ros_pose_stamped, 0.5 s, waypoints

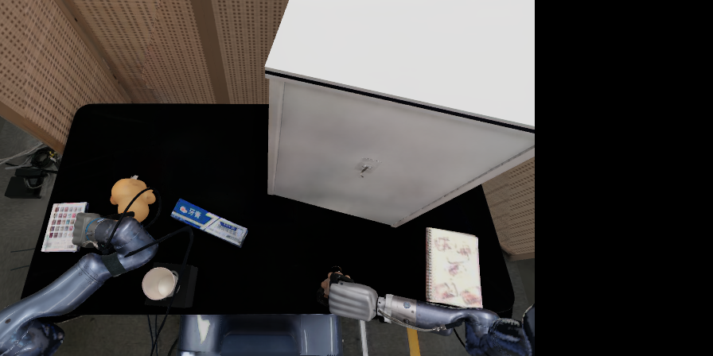R 237 -224 69, 17 -1 -99, 2 100 0, 60, tips -9 92 124, -20 140 143, -21 85 84, -35 80 71, -51 87 61. L 416 375 108, 46 -28 -84, 0 95 -31, 95, tips -18 81 135, -13 161 136, 6 84 83, 22 84 71, 39 90 64. Camera 218 -34 886, 38 -1 -93, 0 -100 1
right_pose: {position: {x: 0.2366, y: -0.2242, z: 0.0694}, orientation: {x: 0.007, y: 0.996, z: -0.002, w: 0.086}}
right_gripper: {position: 0.0596}
right_thumb: {thumb_x: -0.0095, thumb_y: 0.0919, thumb_z: 0.1240}
right_index: {index_x: -0.0202, index_y: 0.1401, index_z: 0.1429}
right_middle: {middle_x: -0.0206, middle_y: 0.0849, middle_z: 0.0838}
right_ring: {ring_x: -0.0348, ring_y: 0.0803, ring_z: 0.0713}
right_little: {little_x: -0.0510, little_y: 0.0875, little_z: 0.0607}
left_pose: {position: {x: 0.4157, y: 0.3748, z: 0.1077}, orientation: {x: -0.037, y: 0.959, z: -0.154, w: 0.233}}
left_gripper: {position: 0.0950}
left_thumb: {thumb_x: -0.0179, thumb_y: 0.0806, thumb_z: 0.1346}
left_index: {index_x: -0.0131, index_y: 0.1609, index_z: 0.1360}
left_middle: {middle_x: 0.0062, middle_y: 0.0841, middle_z: 0.0833}
left_ring: {ring_x: 0.0224, ring_y: 0.0840, ring_z: 0.0708}
left_little: {little_x: 0.0394, little_y: 0.0900, little_z: 0.0637}

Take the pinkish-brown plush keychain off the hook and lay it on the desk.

right_pose: {position: {x: 0.2311, y: -0.2232, z: 0.0462}, orientation: {x: 0.008, y: 0.996, z: -0.001, w: 0.085}}
right_gripper: {position: 0.0147}
right_thumb: {thumb_x: -0.0096, thumb_y: 0.0914, thumb_z: 0.1245}
left_pose: {position: {x: 0.4156, y: 0.3748, z: 0.1077}, orientation: {x: -0.037, y: 0.959, z: -0.154, w: 0.234}}
